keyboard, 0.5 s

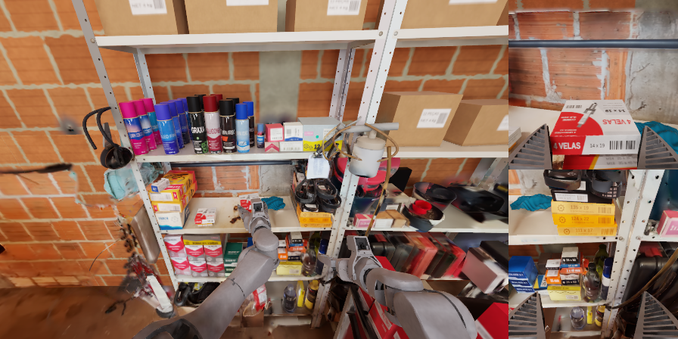R 294 610 470, 3 64 77, 100 -1 -3, 119. L -25 547 701, -17 25 95, 99 0 17, 109. Base. Camera 676, -1 46 89, 100 2 0

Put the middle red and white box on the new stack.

L> a68 w33 i2 e2 l2 x11
